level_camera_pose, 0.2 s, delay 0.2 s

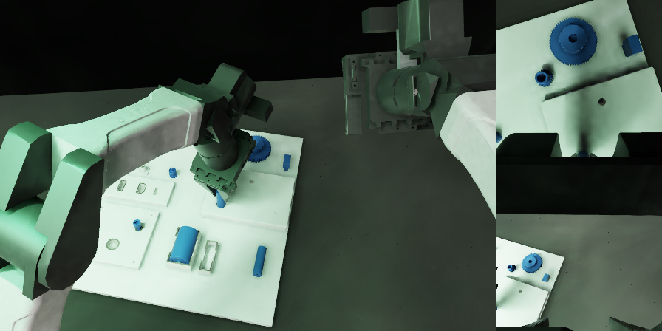R 181 502 478, -10 69 71, 99 2 13, 70. L -45 675 476, 18 94 30, 88 -1 -48, 13. Camera 717, 0 78 63, 100 0 0
R545626369490569571599502513070 L489669369518594530588499452013

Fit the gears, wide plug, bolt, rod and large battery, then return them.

R545626369490569571599502513069 L489667369518593532588499452036
